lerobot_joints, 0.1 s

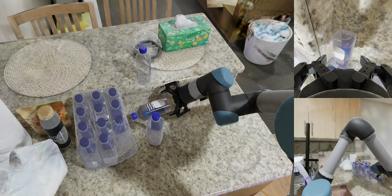R joints -202 -59 108 -162 -53 78, 699 24 85, 50 45 -74, -86 16 -48, 85. Camera 262 420 857, 52 -35 -78, -57 -82 0
{"j1.pos": -201.8, "j2.pos": -58.6, "j3.pos": 108.5, "j4.pos": -161.8, "j5.pos": -53.3, "j6.pos": 77.9, "grip.pos": 100}

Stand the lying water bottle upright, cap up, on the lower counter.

{"j1.pos": -201.2, "j2.pos": -57.4, "j3.pos": 108.0, "j4.pos": -162.7, "j5.pos": -53.6, "j6.pos": 79.0, "grip.pos": 100}
